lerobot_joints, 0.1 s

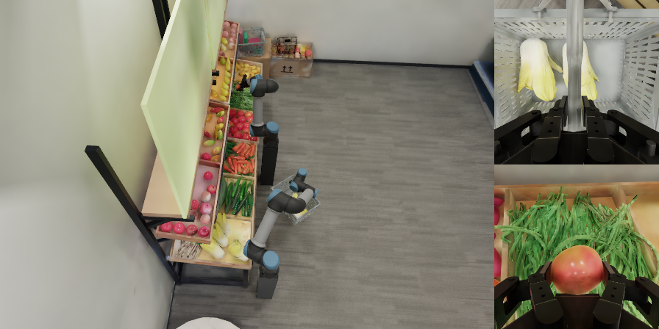R joints -266 -71 116 -157 -46 -67, 346 -1153 472, 72 -22 -66, -21 -97 9, 57. L joints 61 -41 78 -127 -90 203, -238 -105 276, 0 0 -100, 61 -79 0, 17. Camera 146 1296 2679, 2 -56 -83, -100 -5 1
{"right_j1.pos": -266.0, "right_j2.pos": -70.7, "right_j3.pos": 116.0, "right_j4.pos": -157.4, "right_j5.pos": -45.6, "right_j6.pos": -67.0, "right_grip.pos": 67, "left_j1.pos": 61.2, "left_j2.pos": -41.3, "left_j3.pos": 78.1, "left_j4.pos": -126.7, "left_j5.pos": -90.0, "left_j6.pos": 203.4, "left_grip.pos": 20}

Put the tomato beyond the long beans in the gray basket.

{"right_j1.pos": -271.1, "right_j2.pos": -83.3, "right_j3.pos": 132.7, "right_j4.pos": -156.1, "right_j5.pos": -47.2, "right_j6.pos": -73.1, "right_grip.pos": 20, "left_j1.pos": 61.2, "left_j2.pos": -41.3, "left_j3.pos": 78.1, "left_j4.pos": -126.7, "left_j5.pos": -90.0, "left_j6.pos": 203.4, "left_grip.pos": 0}
